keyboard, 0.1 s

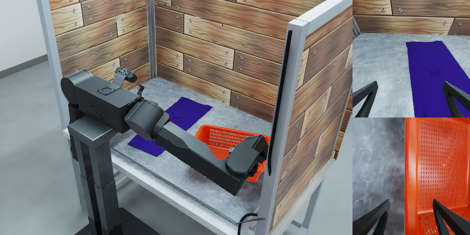R 292 1108 1219, -30 88 36, 28 -28 92, 65. L -149 1076 1723, 61 33 72, 77 -3 -64, 99. Camera 1208, 0 56 83, 100 0 0

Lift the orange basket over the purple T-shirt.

-
